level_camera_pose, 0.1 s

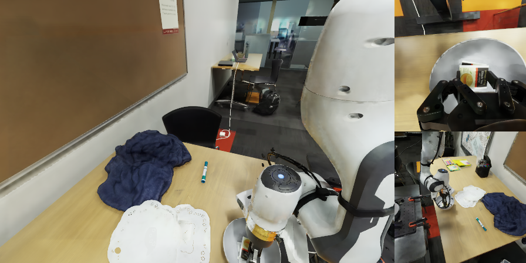R 166 598 206, 1 100 -1, -42 -1 -91, 62. Camera 633, -1 56 83, 100 2 0
R541650301501600499458499409062

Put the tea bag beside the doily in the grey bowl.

R540651302501600500459501409022
